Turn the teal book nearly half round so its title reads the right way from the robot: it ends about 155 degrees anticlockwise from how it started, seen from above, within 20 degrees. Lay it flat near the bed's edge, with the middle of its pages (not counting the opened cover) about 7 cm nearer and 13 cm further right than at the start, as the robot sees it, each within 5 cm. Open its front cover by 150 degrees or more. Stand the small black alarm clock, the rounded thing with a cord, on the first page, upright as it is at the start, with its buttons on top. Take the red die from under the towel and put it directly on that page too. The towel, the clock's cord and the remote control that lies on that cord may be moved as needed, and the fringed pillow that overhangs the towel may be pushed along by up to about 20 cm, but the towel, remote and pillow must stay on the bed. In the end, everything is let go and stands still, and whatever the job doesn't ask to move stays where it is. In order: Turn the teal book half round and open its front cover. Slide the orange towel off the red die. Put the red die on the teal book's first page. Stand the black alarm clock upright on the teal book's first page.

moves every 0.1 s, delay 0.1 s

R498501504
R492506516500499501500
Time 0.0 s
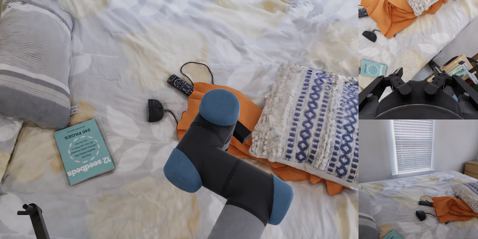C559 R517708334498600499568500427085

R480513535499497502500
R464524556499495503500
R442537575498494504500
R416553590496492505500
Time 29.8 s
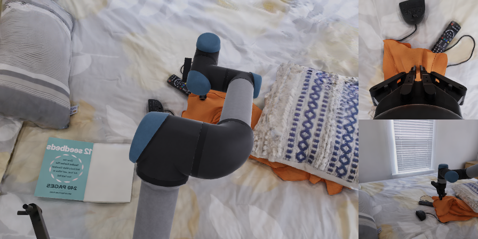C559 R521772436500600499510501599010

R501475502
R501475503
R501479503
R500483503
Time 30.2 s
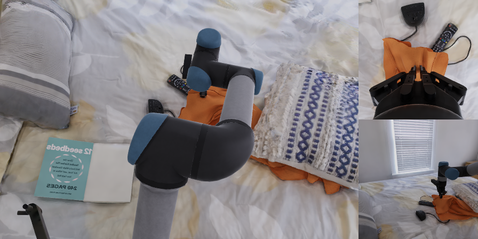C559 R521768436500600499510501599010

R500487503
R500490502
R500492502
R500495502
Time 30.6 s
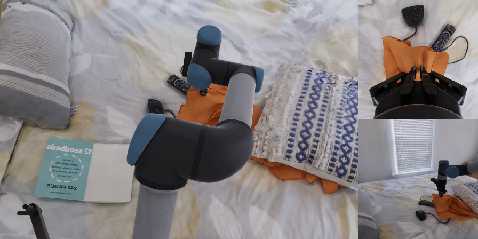C559 R521765436500600500510501599010

R500498501
hold
hold
hold
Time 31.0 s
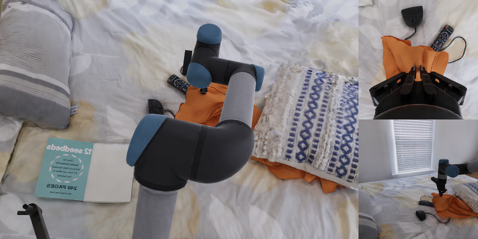C559 R521764437500600500510500599010

hold
hold
hold
R500502499
R500502499
R500502499
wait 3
R500501497499499500490
R500501489499497500490
R499502476499494500490
R498502460500491500490
R497501443501488500490
R495502427501484500490
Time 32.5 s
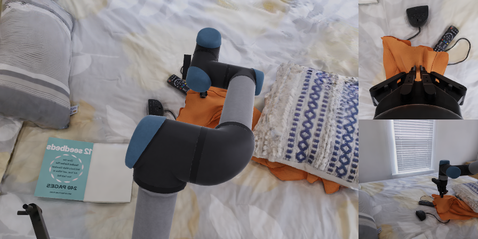C559 R520765433500600499507501600010

R493503412501482500490
R490506399501480500490
R487509389501479500490
R483512383501478500490
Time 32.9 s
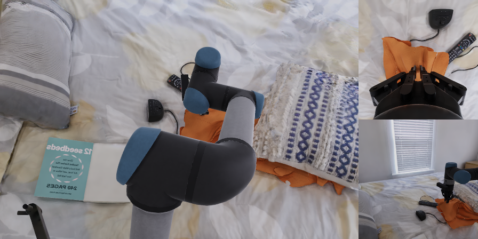C559 R519767412500600499491500600010

R480514381501478500490
R478516383501479500490
R478516390501480500490
R479516401501483500490
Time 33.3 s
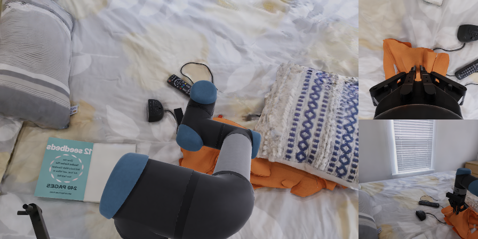C559 R514770383499600500473500596010

R482514418501486500490
R486510439501490500490
R491506461501493500490
R495503478501496499490
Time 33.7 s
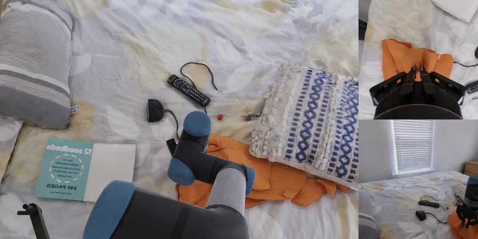C559 R510774362499600500461500592010

R498501489
R500499495
R501499498
R501498500
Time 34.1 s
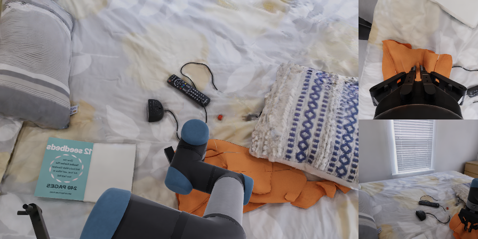C559 R509775358500600500459499591010

R501498500
hold
hold
hold
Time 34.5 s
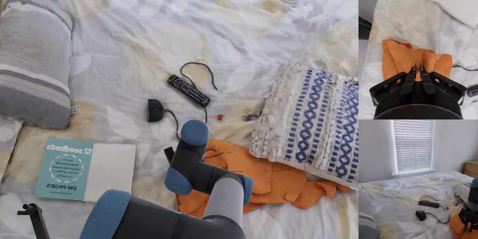C559 R509774358500600501459499591010

hold
R500500501500500501520
R500501500499500501520
R500501500499500501520
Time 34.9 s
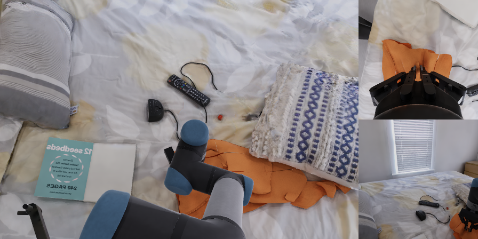C559 R509774358500600501459499591010

R500500501500500500520
R500500501500500500512
hold
hold
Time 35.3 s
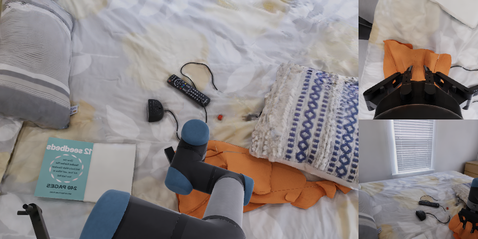C559 R509774358500600501459499591030

hold
hold
hold
hold
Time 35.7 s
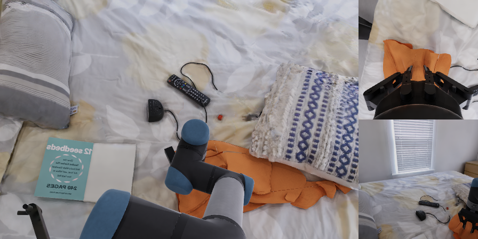C559 R509774358500600501459499591030

hold
R500495500500500500510
R500490500500500500510
R500485501500503500510
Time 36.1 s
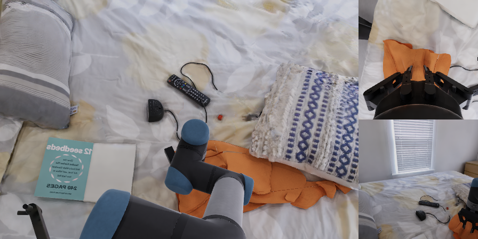C559 R509774358500600501459499591030

R501481502500506500510
R502480505500513500500
R503481507500519500500
R504482509500525500500
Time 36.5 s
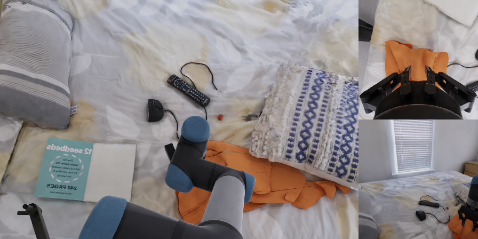C559 R510770359500600501463499593040

R504484511500528500500
R505485511500530500500
R505486512500531500500
R505486512500531500500
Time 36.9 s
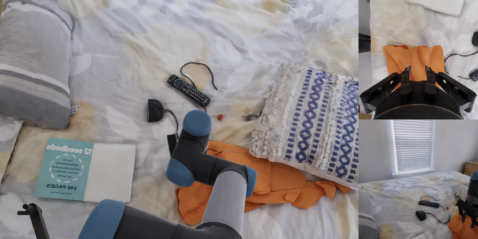C559 R510767362500600501485499599040

R505486512500531500500
R505486512500531500500
R505487512500531500500
R506487512500531500500
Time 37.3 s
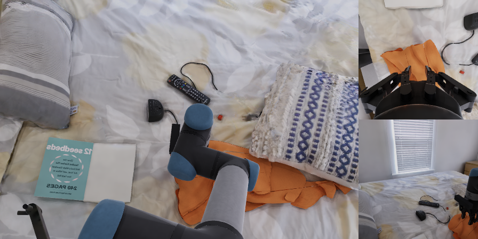C559 R512763365500600501511499599040

R506487512500531500500
R504491509499524500500
R503494506499516500500
R502497503499510500500
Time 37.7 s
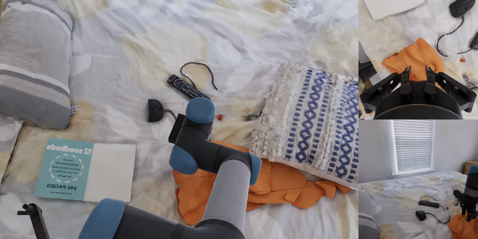C559 R513760368500600501534499594040

R501498501499505500500
hold
hold
hold
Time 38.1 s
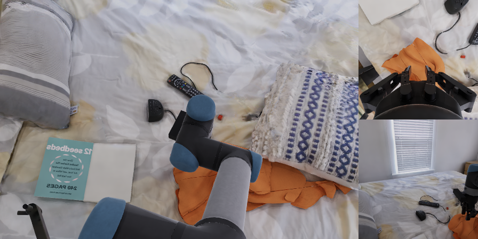C559 R513760368500600501540499592040

hold
hold
R502501505500501500500
R509503521500506500500
R519507544501514500500
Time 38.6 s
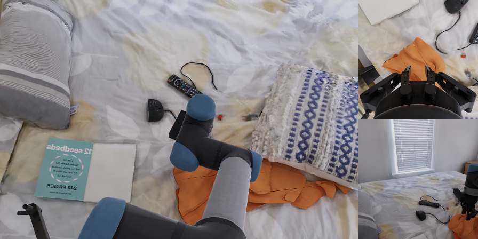C559 R513760368500600500541500591040

R531513570500523500500
R542522594500532500500
R551534612500539500500
R541531591500532500500
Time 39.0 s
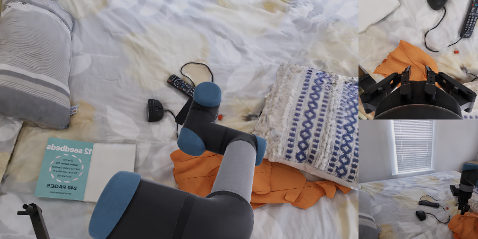C559 R519762383500600500555500583040

R545542595500535500500
R546552595500536500500
R549562597500538500500
R548568593500538500500
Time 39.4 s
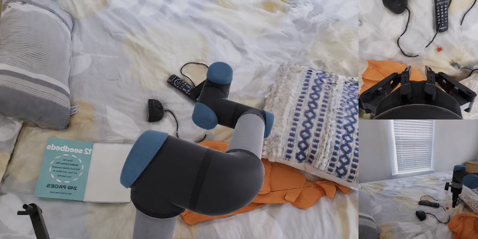C559 R530772407500600500577500563040

R542565579500534500500
R532554559500527500500
R522537538500518500500
R513523521500510500500
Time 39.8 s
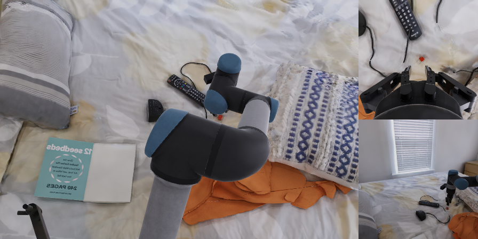C559 R539787427500600500592500539040

R507512510500505500500
R504506504
R503503502
R502502501
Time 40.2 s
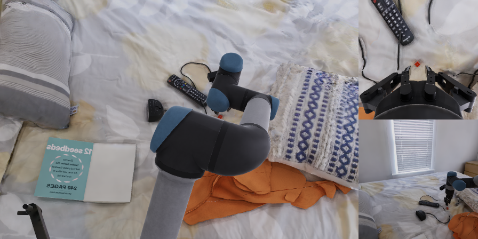C559 R541790431500600500594500533040

R502501500
hold
hold
hold
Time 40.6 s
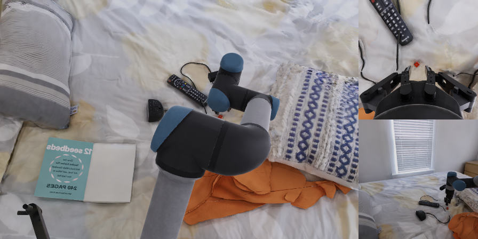C559 R542791431500600500595500533040

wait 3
R499502499500492500500
R498504499500483500500
R498506499500476500500
R497508498500470500500
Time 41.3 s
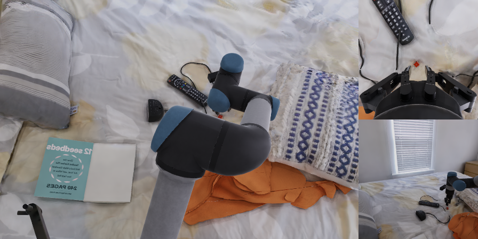C559 R542791431500600500593500538040

R497509498500468500500
R497510498500466500500
R497510498500466501500
R496511498500465501500
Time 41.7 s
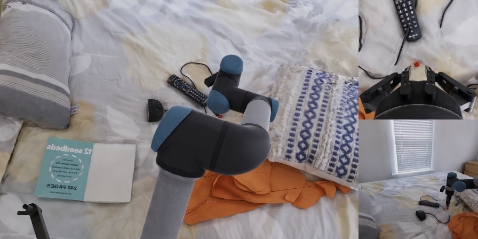C559 R542793431500600500580500560040

R496513498500466501500
R496516498500467500500
R497519498500475500500
R498522498499483500500
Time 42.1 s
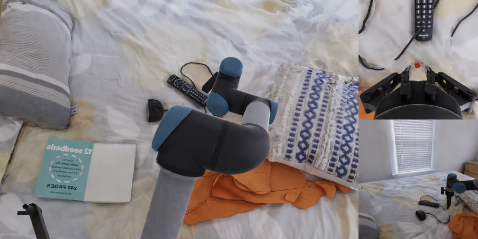C559 R541795431500600500560500580040

R498518499499490500500
R498517499499495500500
R498515499
R498511500500499500461
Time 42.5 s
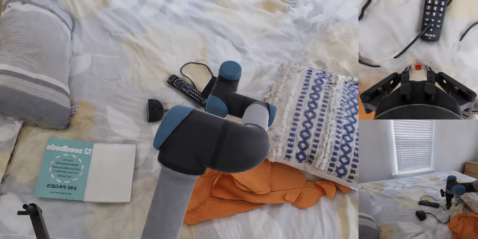C559 R541800430500600500551500586040

R499507500500500500461
R499505500500500500461
R498503500
R498503499500500500473
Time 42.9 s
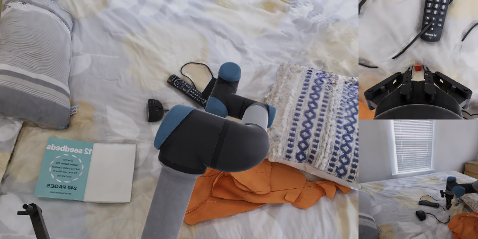C559 R541801430500600500550500586021

R498502499500500500485
R498502499500500500485
R498502499500500500485
R498502499
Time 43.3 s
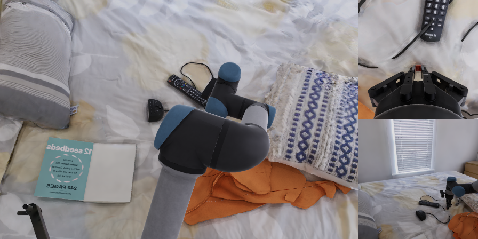C559 R541801430500600500550500586015

R498502499
R498502499
R498502499
R498496499
R498490499
R498484499
R499478499
R499475500
R499473500
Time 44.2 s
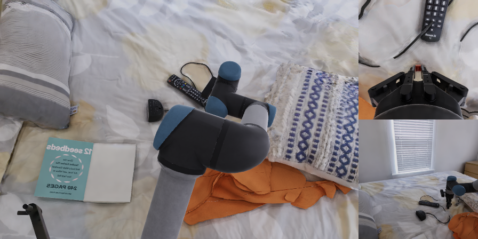C559 R541799430500600500550500586015

R499472501
R499474501
R500479501
R500485502
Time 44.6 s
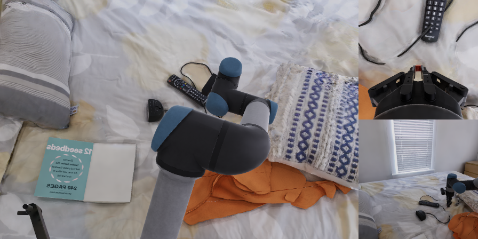C559 R541794430500600500550500586015

R500489502
R500492502
R500493502
R500493502
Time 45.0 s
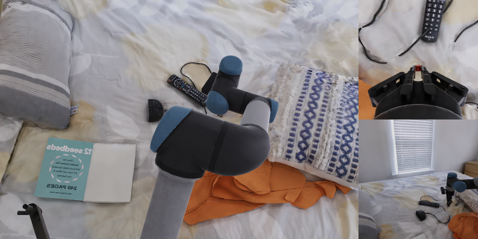C559 R541792430500600500550500586015

R500494502
R500496502
R500498502
R500499501
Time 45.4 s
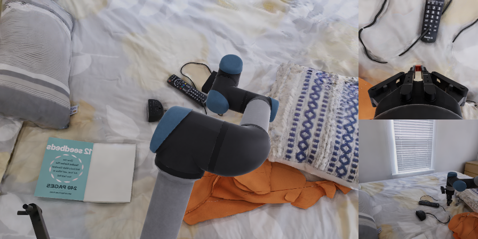C559 R541791430500600500550500586015

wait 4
R497501499
R489500498499502500490
R476498495499504500490
R461496492499507500490
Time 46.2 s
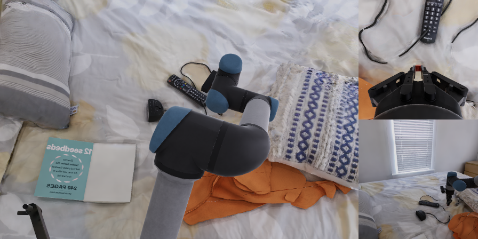C559 R540790430500600500551500586015

R445494487500509500490
R429491481500512500490
R416490475500515500490
R405488468500517500490
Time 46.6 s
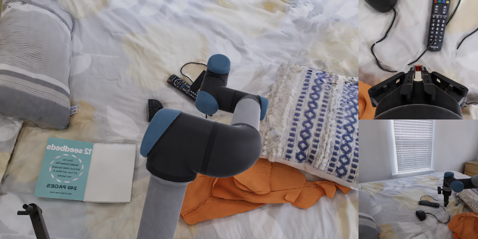C559 R528789428500600500557500582015

R396487460500520500490
R390487451500521500490
R386487443500523500490
R385487434500524500490
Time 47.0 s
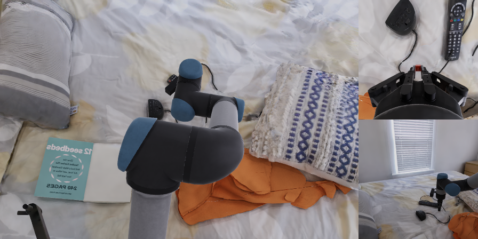C559 R504785419500600500569500573015

R413491447500518500490
R415491441500519500490
R416492434500519500490
R412492424500521500490
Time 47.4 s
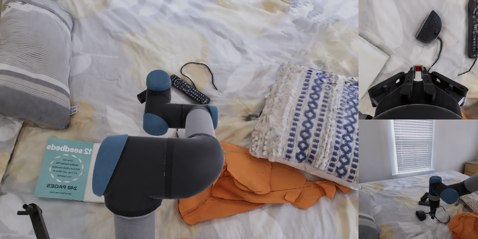C559 R480782405500600500580500559015

R411492415500523500490
R415493409500523500490
R423494407500523500490
R431495408500522500490
